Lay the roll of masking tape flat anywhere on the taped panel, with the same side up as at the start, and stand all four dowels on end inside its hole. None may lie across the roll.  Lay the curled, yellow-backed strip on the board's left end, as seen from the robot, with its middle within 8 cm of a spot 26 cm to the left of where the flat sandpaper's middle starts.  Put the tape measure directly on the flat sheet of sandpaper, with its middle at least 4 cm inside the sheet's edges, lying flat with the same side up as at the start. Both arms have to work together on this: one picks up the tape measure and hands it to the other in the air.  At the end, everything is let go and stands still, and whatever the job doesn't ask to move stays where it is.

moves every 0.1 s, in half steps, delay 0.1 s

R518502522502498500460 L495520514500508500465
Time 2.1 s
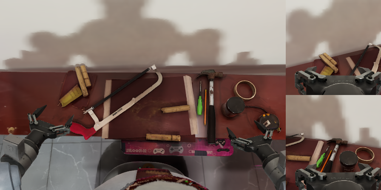C572 R583710294480561577597503523103e577660149 L423704307527555579594502466104e428674161

R536506545504494500460 L490542527500516500465
R565522576502490500460 L478576546492526503474e377506565
R585534599500490498460e632524600 L471600559484534505492e344502597
R592550604491490495472e643506619 L466610565473536513500
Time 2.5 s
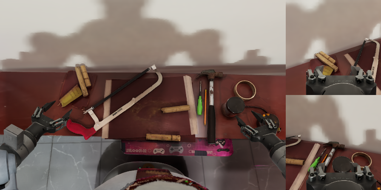C572 R589711303477560577596502527062e587665157 L423712312536556575590502456071e415676167

R589564598483490492485 L464612564466534519500
R587574594477490490500 L467596559464532527500
R585580593473490488500 L469586551463528530500
R576578579473492488500e594452644 L479558538474518522500
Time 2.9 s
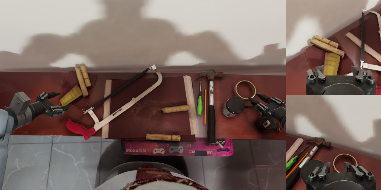C572 R608725326474570567593501536034e616664186 L417735326543578546573500432071e383672199

R568574568473494488500e573450634 L480536526484510518500e457466580
R554556543479496488500 L495518509491506509500e476474540
R535534527487498493500 L493502507
R515516511494500497500
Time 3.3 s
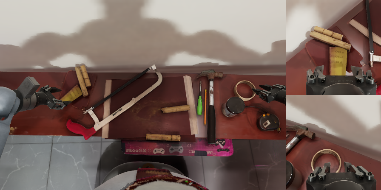C572 R618736338476581554591500540034e628658208 L414741330537586534568500426071e374666215

R508506503e507490509
Re506488503
hold
hold
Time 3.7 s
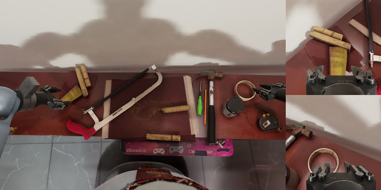C572 R619739339477582552591500540034e629657212 L414741330537587534567500426071e374666215

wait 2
R500504504 L502504500
R501508506 L504508500
R499510506 L506512501
R496512504e507488509 L506512501
